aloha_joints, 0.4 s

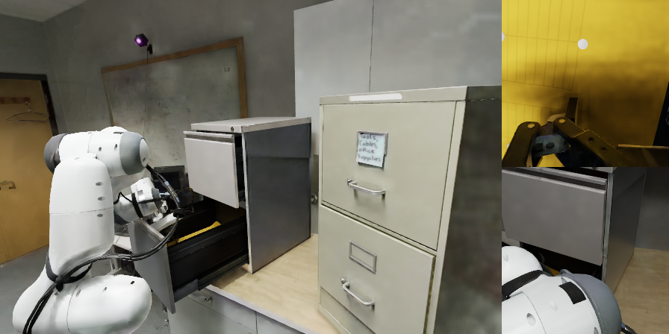R joints 33 16 7 -124 -21 136 -21, 448 323 152, 11 -19 -98, -96 22 -15, 83. Camera -184 -539 760, 81 53 -24, 54 -84 -5
[0.576, 0.276, 0.121, -2.166, -0.366, 2.373, -0.367, 1.00]

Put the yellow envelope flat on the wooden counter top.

[0.589, 0.281, 0.090, -2.192, -0.450, 2.444, -0.302, 1.00]
